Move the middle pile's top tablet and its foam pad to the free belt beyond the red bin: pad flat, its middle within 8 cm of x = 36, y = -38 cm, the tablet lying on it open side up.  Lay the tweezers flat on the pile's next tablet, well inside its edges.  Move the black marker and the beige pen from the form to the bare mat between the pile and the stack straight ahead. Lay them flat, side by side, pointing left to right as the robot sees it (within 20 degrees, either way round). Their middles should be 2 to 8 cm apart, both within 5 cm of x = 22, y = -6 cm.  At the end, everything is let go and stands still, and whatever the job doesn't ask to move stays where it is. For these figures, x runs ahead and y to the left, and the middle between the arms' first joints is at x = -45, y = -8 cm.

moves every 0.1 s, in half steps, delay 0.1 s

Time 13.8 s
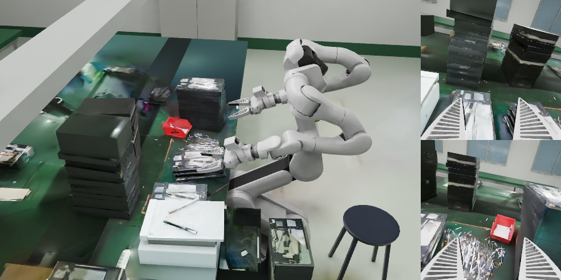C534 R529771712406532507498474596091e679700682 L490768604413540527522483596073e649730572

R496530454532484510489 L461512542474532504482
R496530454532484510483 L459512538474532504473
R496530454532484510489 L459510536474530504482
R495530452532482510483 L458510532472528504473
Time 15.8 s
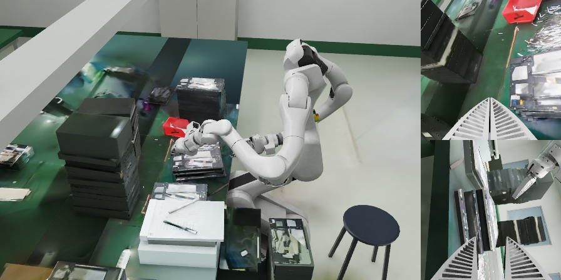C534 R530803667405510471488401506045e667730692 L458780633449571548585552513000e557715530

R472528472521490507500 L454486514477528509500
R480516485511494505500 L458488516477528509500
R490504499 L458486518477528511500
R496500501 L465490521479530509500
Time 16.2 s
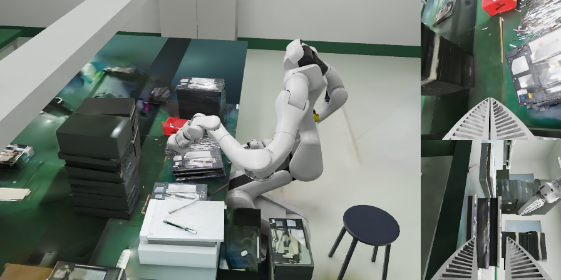C534 R527807663406509467491400497045e664735693 L452782636455577545582555486000e545710534

L467492521479532507500
L470496520479532507500
L473498522481532507500
L477502523480532505500
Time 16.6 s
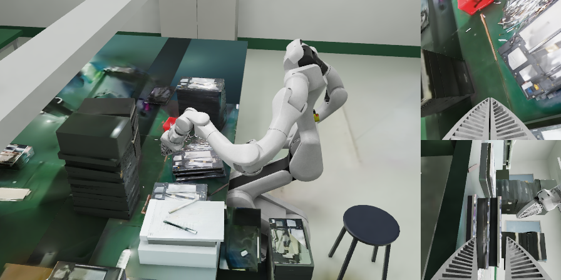C534 R527807663406509467491400497045e664735693 L448783639463583542574554459000e535708540

L479504523480532505500
L483502523480532505500e452468533
L485506522480532505500e452462535
L478496519483532506500
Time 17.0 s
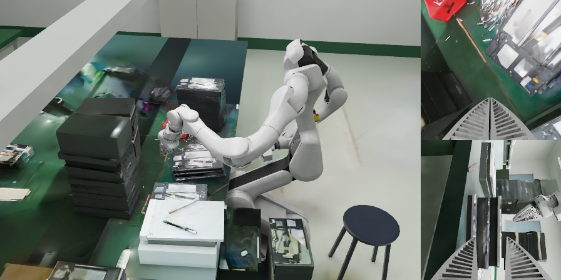C534 R527807664406509467491400497045e663735693 L447788643471588537561547436000e527705547

L485502520482534504500
L493510519482532502500
L494508517486528502500e465466539
L496506515488522502500e470462532
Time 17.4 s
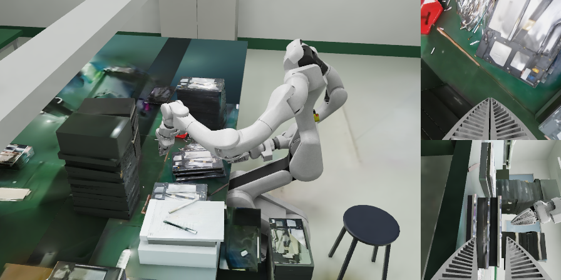C534 R527807664406509467491400497045e663735693 L447792646478592531544538419000e519700554

L487494512492516503500
L492496513494514503500
L499504508494512501500
L501506508494512501500e485472520
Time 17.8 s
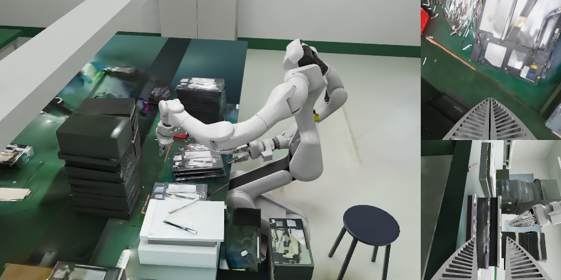C534 R527807664406509467491400497045e663735693 L445792648480594529536534413000e515695559

L499506506494512501500e483466523
L489490508496510503500
L493492507
L501498504
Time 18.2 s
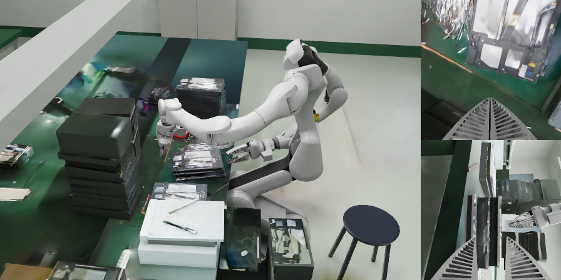C534 R527807664406509467491400497045e663735693 L446793649481595527530531410000e513692562

hold
hold
R496500501 L511520509
R494500501 L522542515
R494498501 L524554515
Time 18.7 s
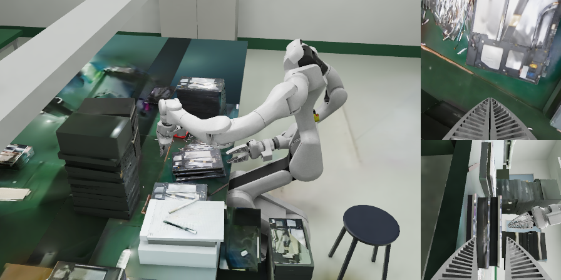C534 R526807664406509467491400497045e663735693 L447796650481595526529531410000e513693563

R494498499 L520552511
R492496499 L517544508e497506506
R492494499 L519536505e499500504
R492494499 L517508508
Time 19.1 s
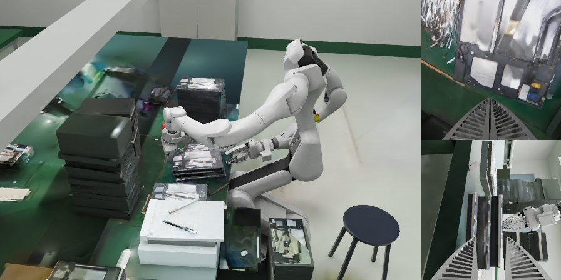C534 R525807664406510467491400497045e663736693 L452806652482595526529531409000e514696563

R494494499 L525498507
R494494499 L533502502
R494494499 L534504499
R492494499 L536504499
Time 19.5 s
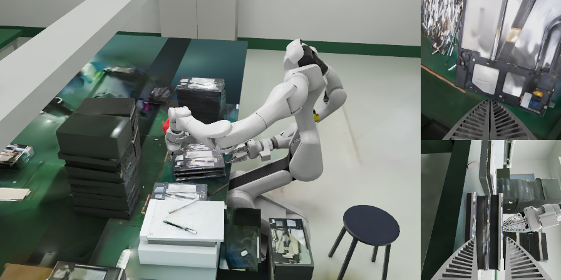C534 R524807664406510467491400497045e663736693 L457805653481594527529532410000e515696561

R492494499 L536504499
R496494499 L536504501e503492490
R498496500 L536506501e501490492
R498496500 L533498504
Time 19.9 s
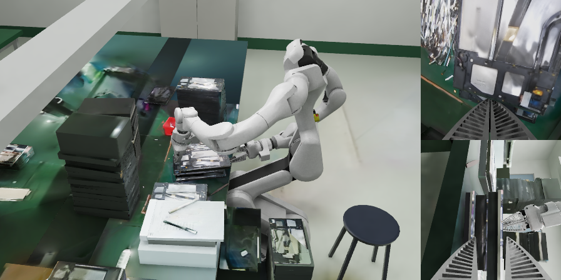C534 R523807664406510467491400497045e662736693 L464807653481595526529531409000e516696559

R498496498 L529496504
R498496498500500502460 L510492501
R498496500500500502460 L494488497
R500498500500500500476 L483464496
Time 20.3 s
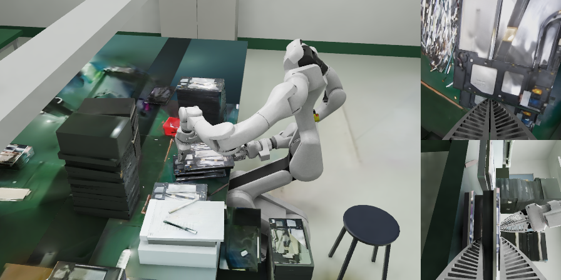C534 R523806664406509467491400497022e662736693 L466805653481595527529531410000e516694557

R502502500500500500480 L482446498e494460499
R502502500500500500480 L484434498e494452497
R502502500500500500480 L484424500
R500492500 L490432499
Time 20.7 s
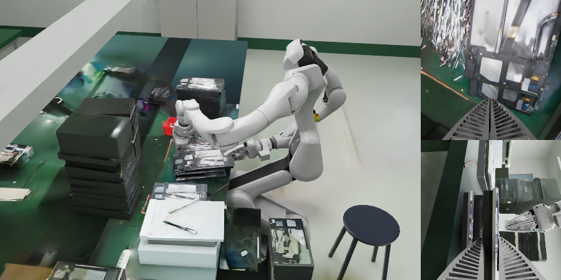C534 R523806664406509467492400497021e663736693 L464793653482595526530531410000e515688557

R500482500 L494444501
R502460500 L498452500
R504444499 L498456500e498458500
R504450501 L498470500e498458502
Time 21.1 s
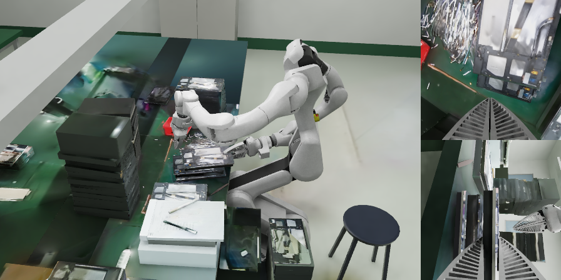C534 R523799663406509467491400497021e665734693 L465785653483595526530530409000e516683556

R505468503 L488470502
R504478501 L494480503
R502482502 L500490502
R502484502 L500492500e499476504
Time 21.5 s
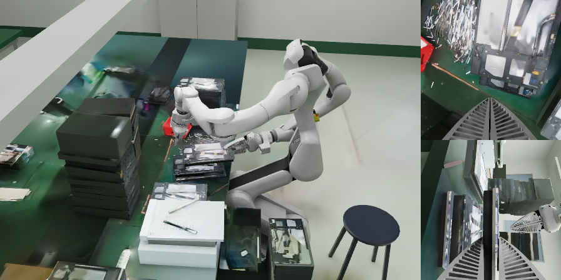C534 R523794663406509467491400497021e667730694 L463781653481595527529531410000e515678556

R502486502 L500492500e499470506
R502486502 L492482503
R502486502 L497486505
R502486502 L501492504
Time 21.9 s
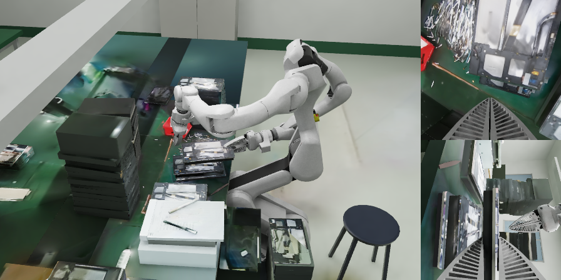C534 R523792663406509467491400497021e668729694 L463780653481595526529531410000e515674557

R502492502 L500496502e499480506
R503496504 Le499480506
R503496504 L492490503
R502496502 L497494505
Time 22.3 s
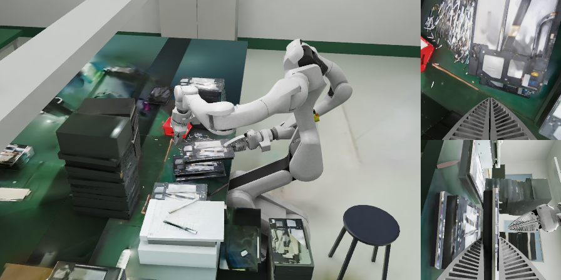C534 R523792663406509467491400497021e669729694 L463779653481595526529531409000e515672557

hold
hold
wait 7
R483500527500508500490 L501502480498500500514
R467500551500514500490 L503504461498498500509
